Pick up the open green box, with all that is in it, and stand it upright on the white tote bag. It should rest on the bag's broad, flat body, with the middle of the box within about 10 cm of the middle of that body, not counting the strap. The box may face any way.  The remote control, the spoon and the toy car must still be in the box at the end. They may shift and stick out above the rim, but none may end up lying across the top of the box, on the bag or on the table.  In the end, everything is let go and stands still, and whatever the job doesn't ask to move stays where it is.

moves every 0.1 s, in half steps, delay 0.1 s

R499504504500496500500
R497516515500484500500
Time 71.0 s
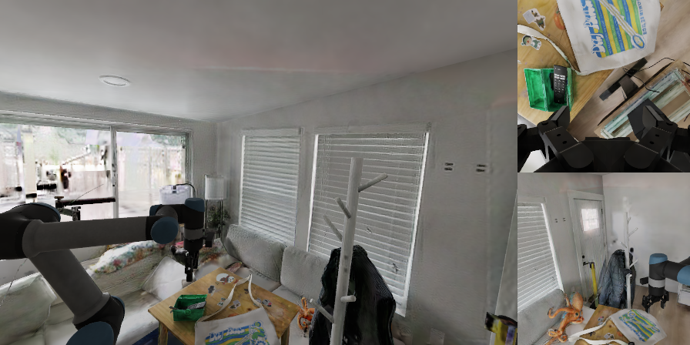C506 R439630449499600499508499400085

R495534532500468500500
R488554548500450500500
R481570562500436502500
R469584571500424502500
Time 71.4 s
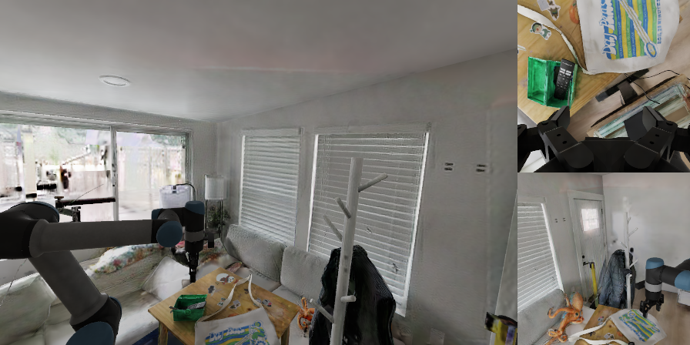C506 R438634454500600499525499403085

R458594575500416502500
R443600576500412500500
R432602573500408502500
R423602567500410502500
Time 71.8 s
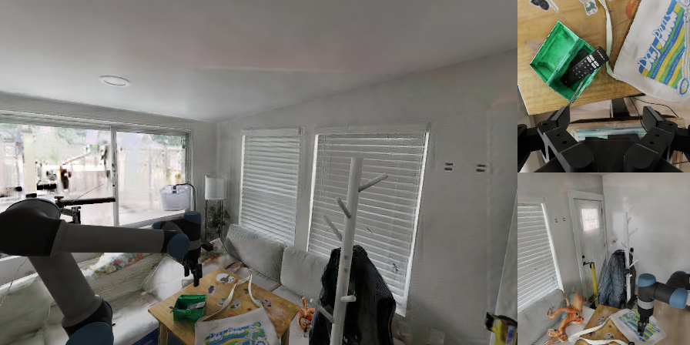C506 R430651469500600500574500433085

R419598557498412502500
R416592548498418500500
R420580535498426500500
R430568524500438500500
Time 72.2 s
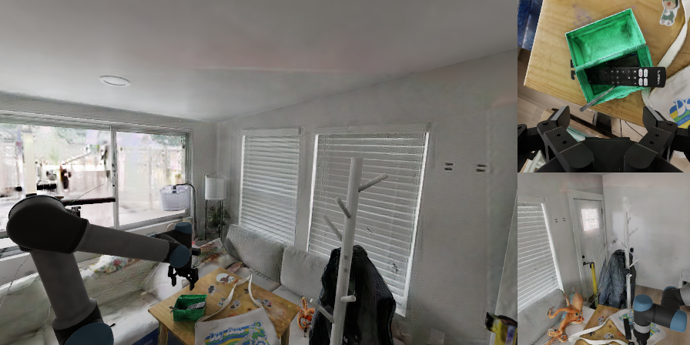C506 R416668480500600500598500481085

R446552514500454500500
R464534506500472500500
R481518498498488502500
R491510496
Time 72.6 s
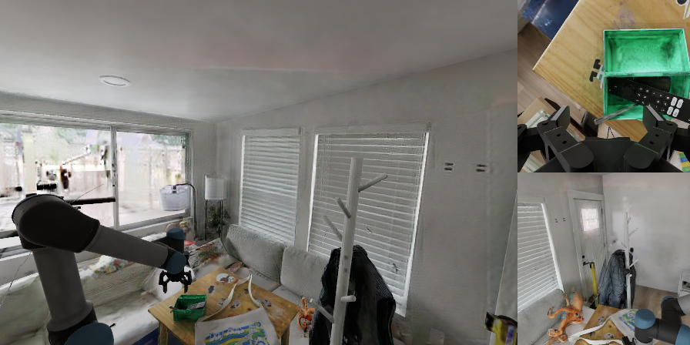C506 R408676483501600501600499508085

R495508495
R495506497
R497504497
R497504497
R497504497
R498502498
hold
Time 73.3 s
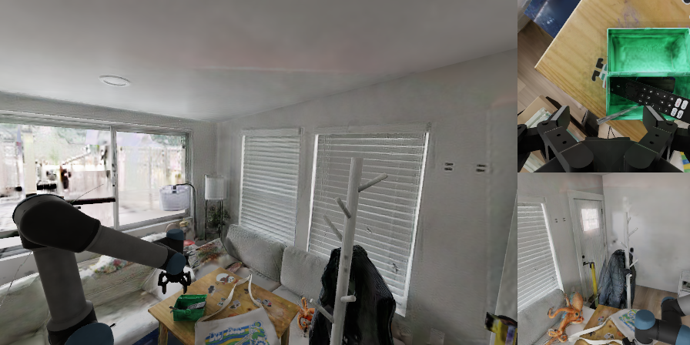C506 R407676483500600500600500509085

hold
hold
R501512504500500500462
R504524507500500500462
R504532509500500500464
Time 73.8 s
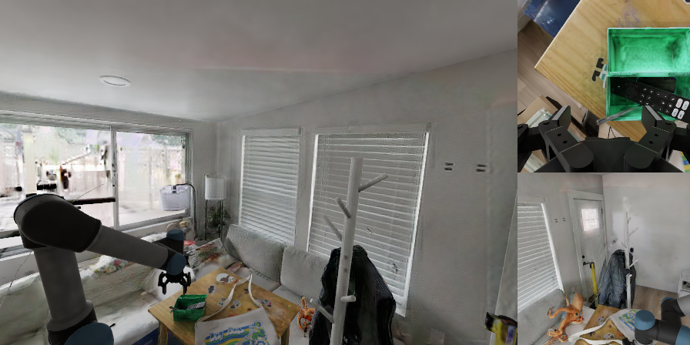C506 R407678483500600500600500509075

R504530509500500500478
R502526508500500500492
R501528504500500500489
R500528500500500500489
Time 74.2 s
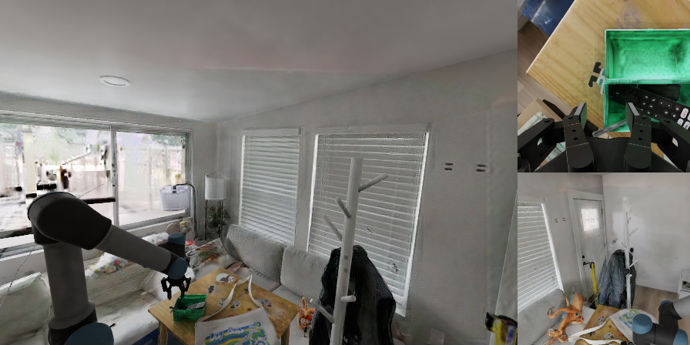C506 R408683485500600500600500509046

R500530498500500500490
R500526500
R500524500
R500520500
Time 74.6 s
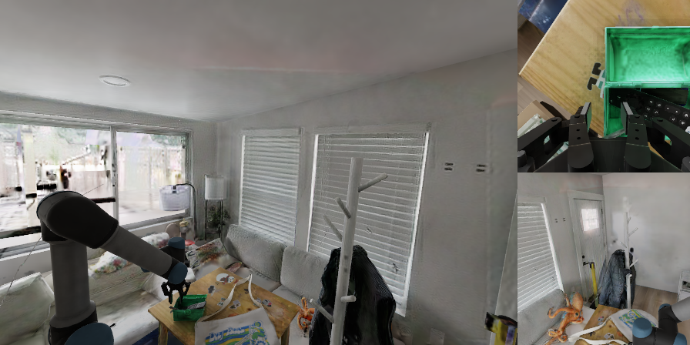C506 R408688485500600500600500509035

R500518498
R500518498
R500516498
R500514500
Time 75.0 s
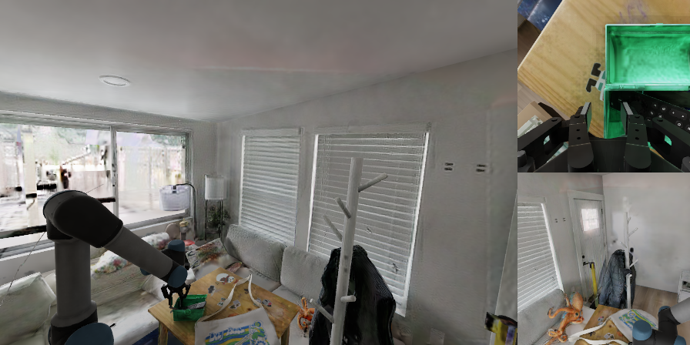C506 R408691485500600500600500509035

R500512500
R500512500
R500512500
R500510500
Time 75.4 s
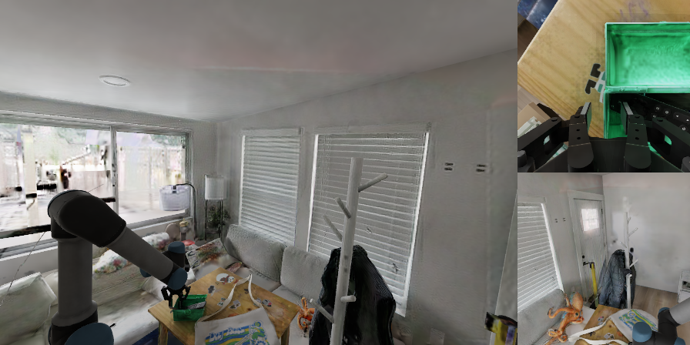C506 R408693485500600500600500509035

R500508498
R500508498
R500506500
R500506500500500500493
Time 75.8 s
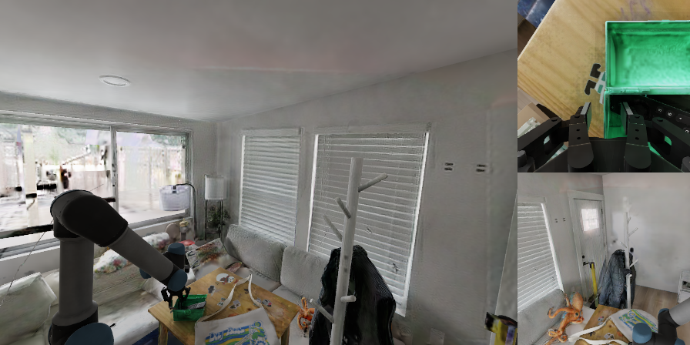C506 R408695485500600500600500509035

R500504500500500500493
R500506500500500500494
R500496500500500500471
R500486500500500500472
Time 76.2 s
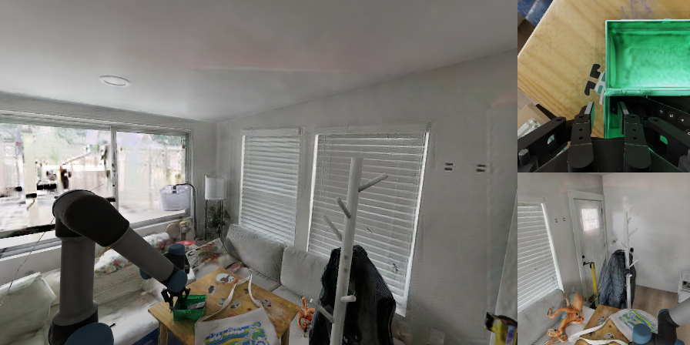C506 R408695485499600500600501509027

R500486500500500500473
R502492502502500498488
hold
hold
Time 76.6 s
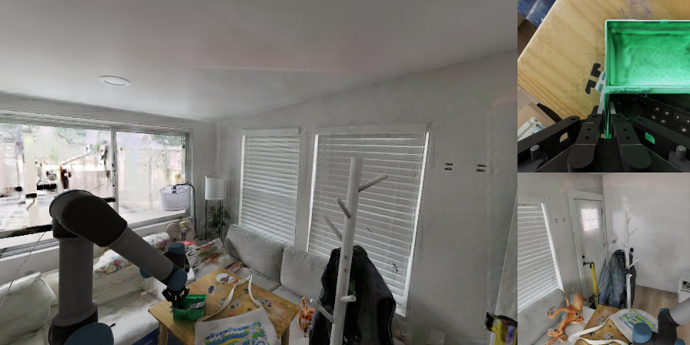C506 R408694484500600500600500509004

hold
R500476502
R503426503
R503380503
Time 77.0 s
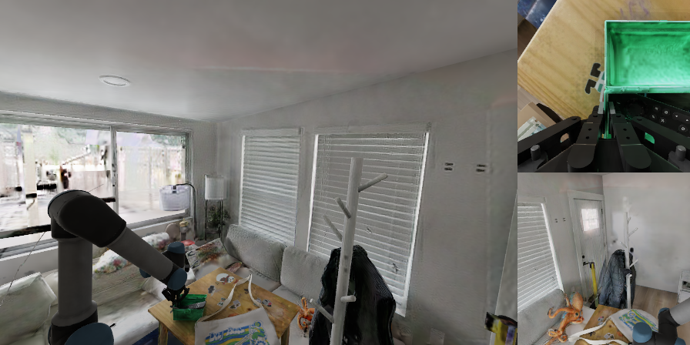C506 R408692484500600500600500509003

R500384500
R500436500
R500480500
R503496503
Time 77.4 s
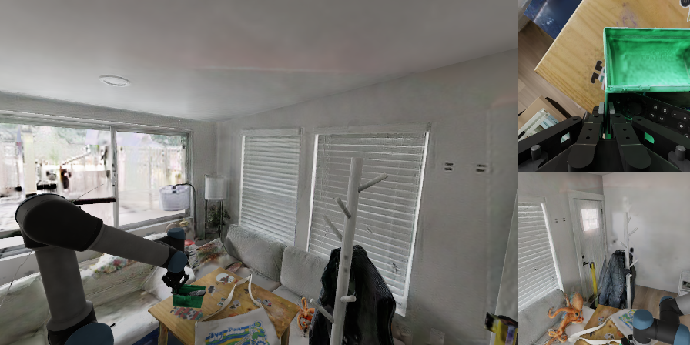C506 R408676484500600500600500509003

R502496502
R502496502
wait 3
R516500500
R559502491
R616506476
R667510452
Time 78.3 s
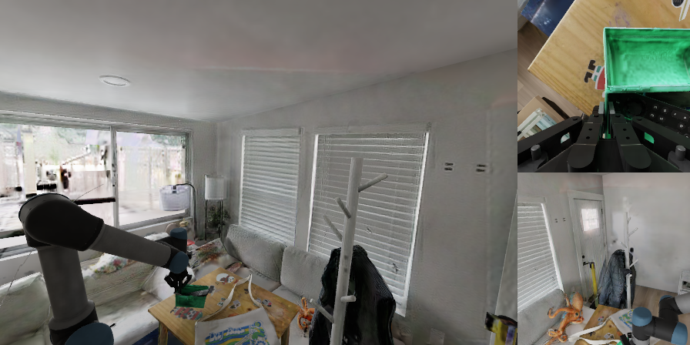C506 R414676483500600500600500509003

R697514427
R707516400
R695516382
R667516376
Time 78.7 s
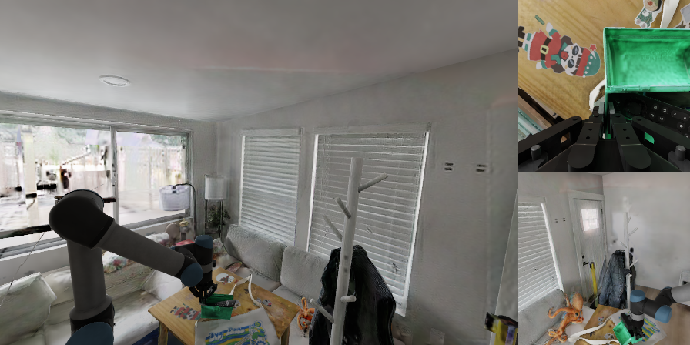C506 R444677472500600500600500509003

R627514389
R581510422
R535506465
R510502491
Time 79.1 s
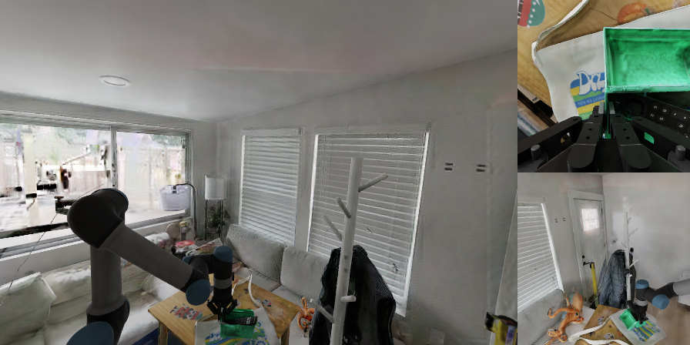C506 R470680451500600500600500509003

hold
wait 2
R500512500
R500522500
R500528500
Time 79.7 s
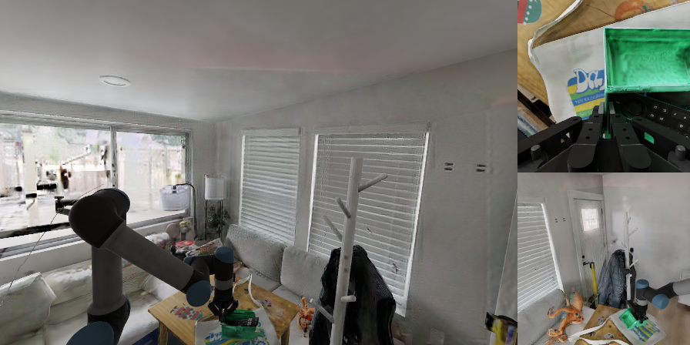C506 R470681451501600500600499509003

R500526500
R498522498
R498522498
R496520499
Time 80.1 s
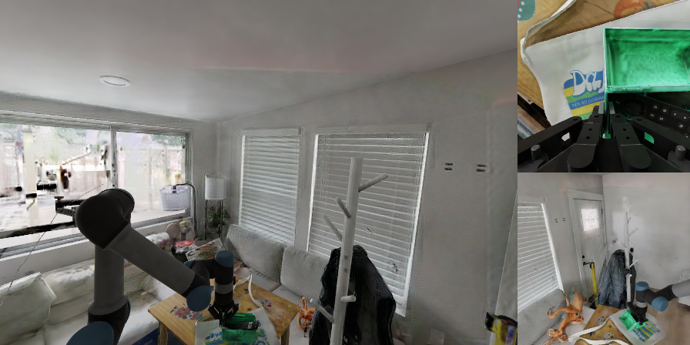C506 R471684451501600500600499509003

R498520498
R496518499
R496516499
R496514499
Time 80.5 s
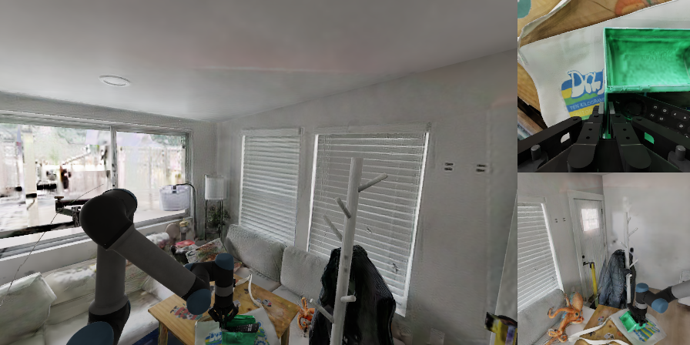C506 R471687451501600500600499509003

R496514499
R496514499
R496512499
R496512499
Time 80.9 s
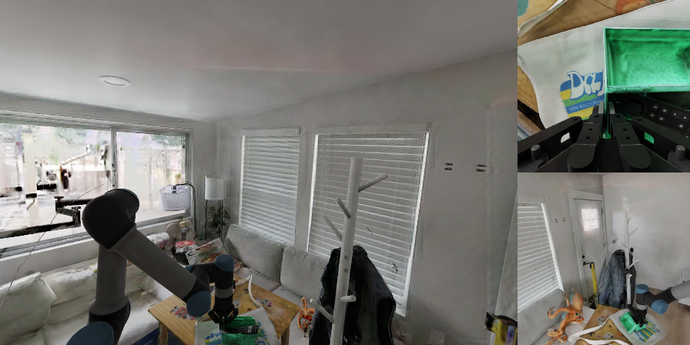C506 R471689451501600500600499509003

R496510499
R496510499
R496510499
R496512499
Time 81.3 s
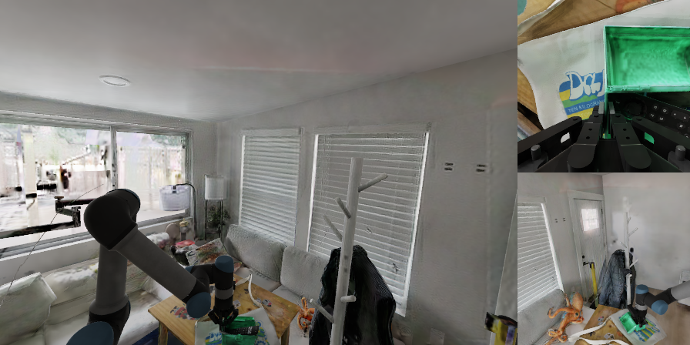C506 R471690451501600500600499509003

R496510499
R496510499
R496510499
R496510499
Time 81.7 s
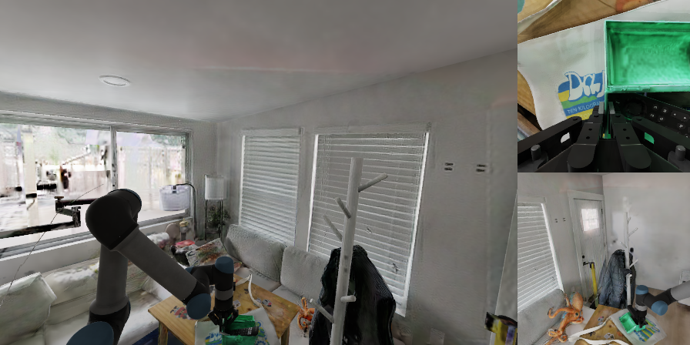C506 R471691451501600500600499509003

R494508499
R494504499
R494502499498500502539
R496500499498500502539
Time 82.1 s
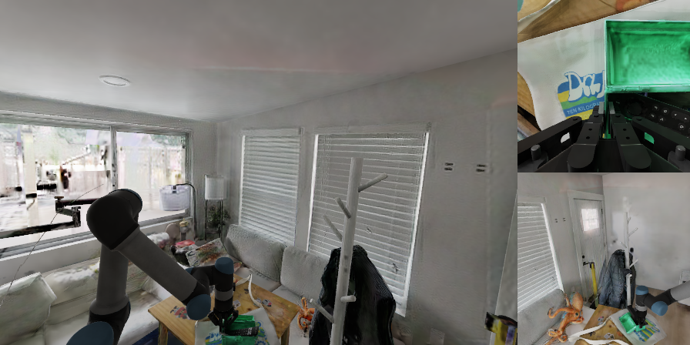C506 R471691451501600500600499509004

R496500499500500502538
R496500499500500502526
R496500499500500500515
hold
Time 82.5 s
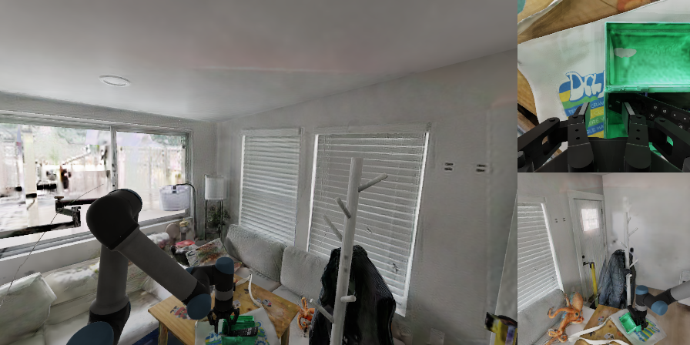C506 R471691451500600500600500509040

hold
hold
hold
R502484502
R507442503
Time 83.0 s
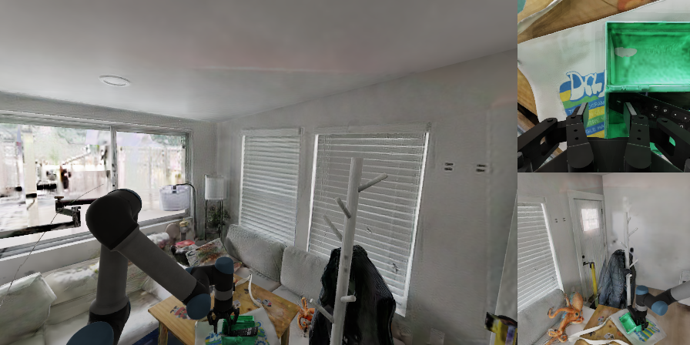C506 R471691451500600500600500509042

R511388504
R504352501
R496352499
R491390498
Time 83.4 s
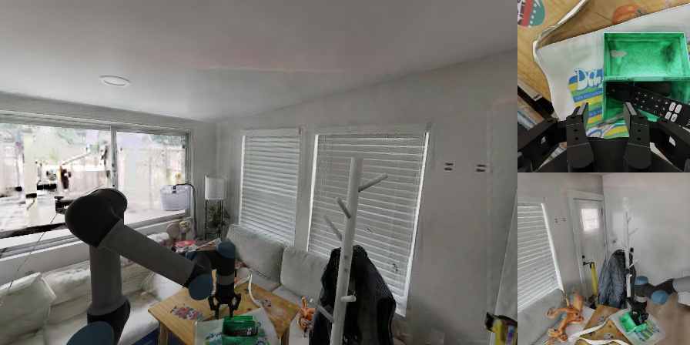C506 R471672451500600500600500509042

R496446499
R500484500
hold
hold
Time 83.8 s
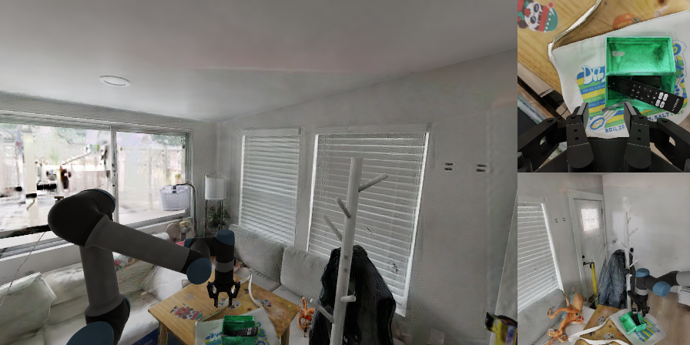C506 R470661451500600500600500509042

hold
hold
hold
hold
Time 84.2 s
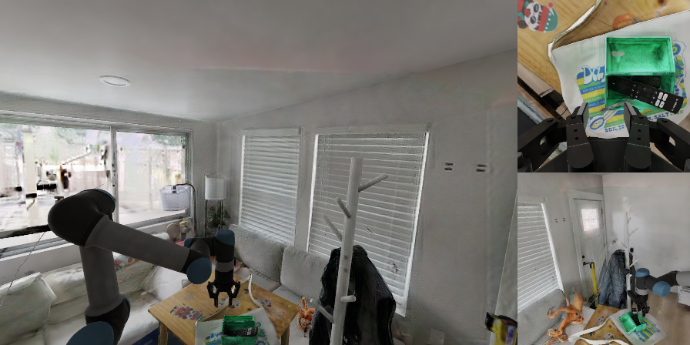C506 R470661451500600500600500509042

hold
hold
hold
hold
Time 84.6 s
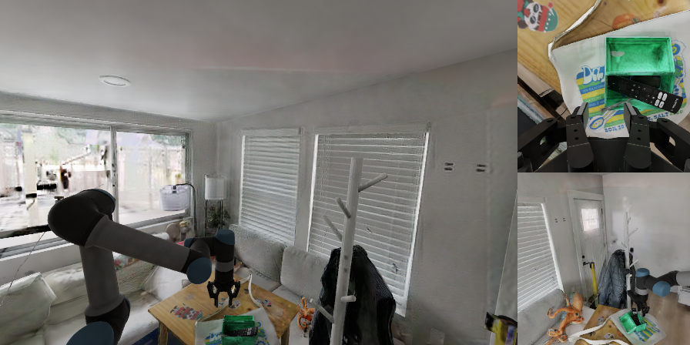C506 R470661451500600500600500509042

hold
hold
hold
hold
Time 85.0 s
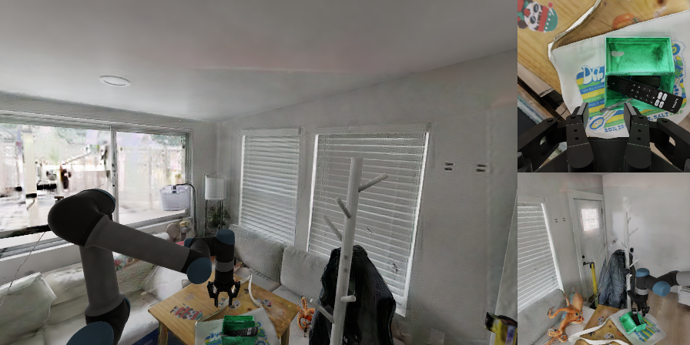C506 R470661451500600500600500509042

done
